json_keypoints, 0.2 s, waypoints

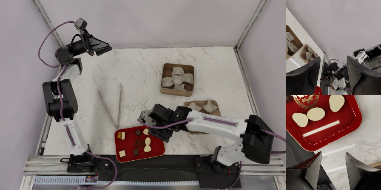R 128 -51 90, 13 33 -93, 94 -35 0, 46. L 443 193 352, 26 -95 18, -50 3 87, 51. Camera -160 11 969, 49 3 -87, 1 -100 -3
{"right": {"points": [112.7, -90.9, 201.9, 97.0, -39.4, 89.6, 159.2, -62.7, 89.9]}, "left": {"points": [412.0, 307.4, 331.0, 425.5, 194.5, 383.4, 460.7, 192.5, 321.6]}}

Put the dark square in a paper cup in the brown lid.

{"right": {"points": [87.6, -20.7, 201.5, 55.0, 32.6, 92.3, 130.7, 27.2, 93.4]}, "left": {"points": [412.0, 307.4, 331.0, 425.2, 194.5, 383.9, 461.0, 192.4, 321.1]}}
